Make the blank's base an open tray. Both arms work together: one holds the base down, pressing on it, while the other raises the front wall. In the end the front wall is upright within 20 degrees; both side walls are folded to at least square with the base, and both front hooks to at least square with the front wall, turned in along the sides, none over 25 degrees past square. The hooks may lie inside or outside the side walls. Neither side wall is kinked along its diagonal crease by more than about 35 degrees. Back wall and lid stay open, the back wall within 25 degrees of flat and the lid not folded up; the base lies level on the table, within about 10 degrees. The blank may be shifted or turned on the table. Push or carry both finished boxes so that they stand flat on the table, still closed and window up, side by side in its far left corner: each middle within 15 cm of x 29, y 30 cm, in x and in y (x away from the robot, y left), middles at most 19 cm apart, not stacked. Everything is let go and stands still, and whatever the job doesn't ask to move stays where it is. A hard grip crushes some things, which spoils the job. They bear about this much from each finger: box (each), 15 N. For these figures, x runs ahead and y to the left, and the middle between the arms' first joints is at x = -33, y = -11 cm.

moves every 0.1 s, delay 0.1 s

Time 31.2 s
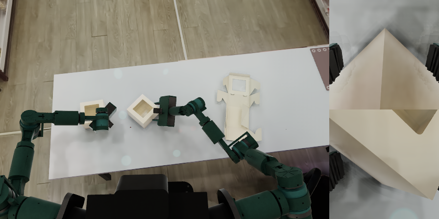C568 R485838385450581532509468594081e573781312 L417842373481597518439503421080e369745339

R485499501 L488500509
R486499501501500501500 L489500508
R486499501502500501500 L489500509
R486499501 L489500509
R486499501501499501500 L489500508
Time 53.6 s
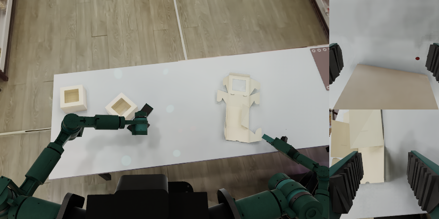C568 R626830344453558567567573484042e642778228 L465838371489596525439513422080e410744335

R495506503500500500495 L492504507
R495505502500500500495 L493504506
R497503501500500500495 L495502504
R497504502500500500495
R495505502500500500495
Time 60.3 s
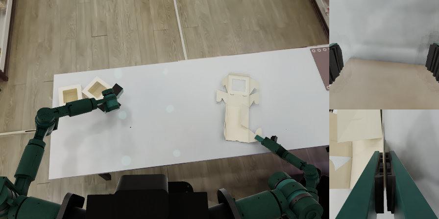C568 R618839348453558567567573484003e636783231 L428840400488596526439514422080e385743341

L506491495
L507489495
L507489495
L507489495
L506490496
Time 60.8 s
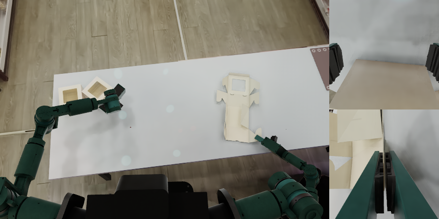C568 R618839348453558567567573484003e636783231 L431836397488596526439514422080e385740342

L504488497500500500495
L503487498500500500495
L502486499500500499495
L502486499500500499495
L502486499500500500495
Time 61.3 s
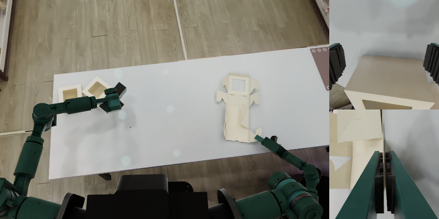C568 R618839348453558567567573484003e636783231 L433829396488596527439514422075e384737343

L502487499500500500495
L502487499500500500495
L502487498500500500495
L502487498500500500495
L502487499500500500495
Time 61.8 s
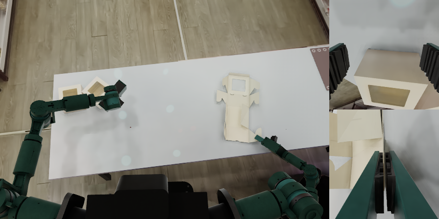C568 R618839348453558567567573484003e636783231 L434822395488596527438514423069e383733344

L502488499500499500495
L501489499500499500495
L501491499500500500495
L502492499500500500495
L502492499500500500495
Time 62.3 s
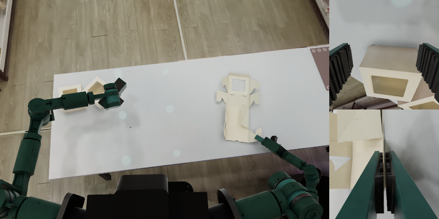C568 R618839348453558567567573484003e636783231 L435816395488596527439514422061e383730345

L501493499501500500495
L501494499500500500495
L501494500500500500495
L501494500500500500495
L500495499500500500495
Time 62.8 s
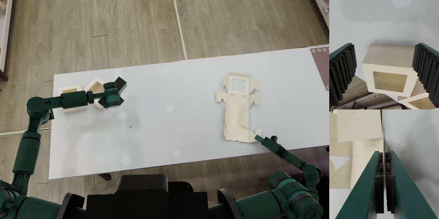C568 R618839348453558567567573484003e636783231 L436813394488596527438514422053e383728345

L500496499500500500495
L501496499500500500495
L501496500500500500495
L501497500500500500495
L500498500500500500495
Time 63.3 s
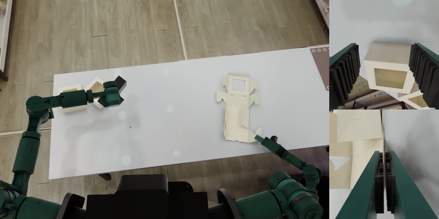C568 R618839348453558567567573484003e636783231 L436810394488595527438514422046e383727346

L500498499500500500495
L500497499500500499495
L501497500500499499495
L501498500500499500495
L500498500500500500495
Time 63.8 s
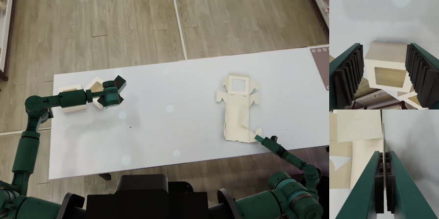C568 R618839348453558567567573484003e636783231 L436809394488596527439514422039e382726346

L500497500500500500495
L500497499500500500495
L501498499500500500495
L501498500500500500495
L500498500500500500495
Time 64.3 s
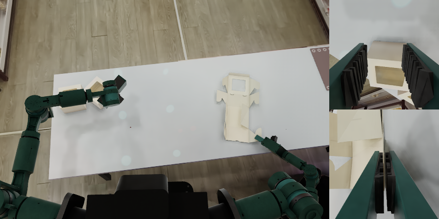C568 R618839348453558567567573484003e636783231 L436808393488596527439514422032e382725346

L500499500500500500495
L500499500500500500495
L500499500500500500495
L500500500500500500495
L500500500500500500495
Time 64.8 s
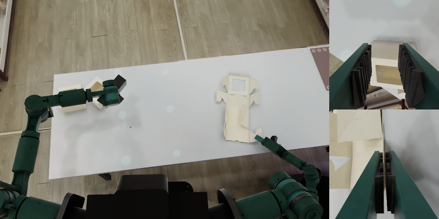C568 R618839348453558567567573484003e636783231 L436807394488595527439515422025e382725346

L500500500500500500495
L500500500500500500495
L500500499500500500495
L500500500500500500495
L500500500500500500495
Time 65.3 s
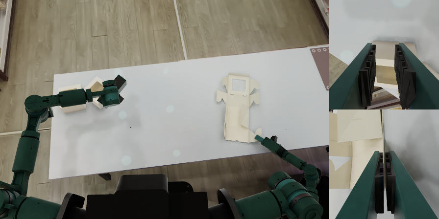C568 R618839348453558567567573484003e636783231 L436807393488596527438514423018e382725346

L500500500500500500495
L500500500500500500495
L500500500500500500495
L500500500500500500495
L500500500500500500495
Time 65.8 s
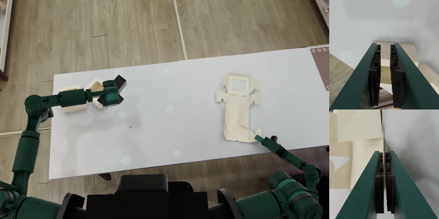C568 R618839348453558567567573484003e636783231 L436807393488596527438514423008e382725346

L500500500500500500495
hold
hold
hold
R496499500500497498500 L504500496500499499500
R492498500500494497500 L509501491499498498500
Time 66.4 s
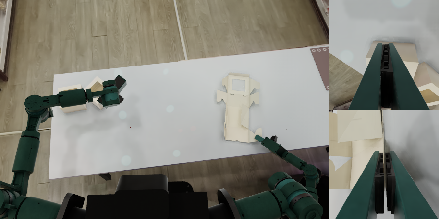C568 R618839348453558567567573484003e637783231 L437807393488596527439515422000e382725346

R491499500501493497500 L510501490499497497500
R491498501501493497500 L509501490499497497500
R494498500500495498500 L506501493
R494499501500495497500 L507500493499499498500
R491500501500493497500 L509500491499498497500
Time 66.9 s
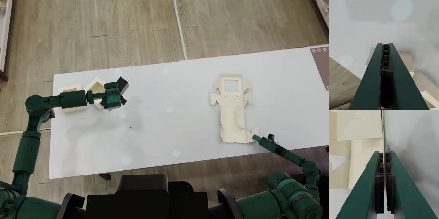C568 R615838348449560562572569492003e640782234 L441807389492596526443516420000e383726346

R490499501500492497500 L510501490499497497500
R490499501500493496500 L510501490499497497500
R494499501500495497500 L506501493
R493499501500495498500 L506501493500499498500
R491499502501494497500 L509500491500498497500
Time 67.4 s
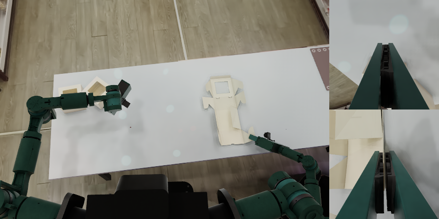C568 R610838349446562556576565501003e643781237 L445808385495597524447518417000e384726346

R490499502501493497500 L510501490499497497500
R490499502500492497500 L509501490499497497500
R493499501500495498500 L506501493
R493499502501495498500e500502507 L507500493499499498500
R490500502501493497500 L509500491499498497500
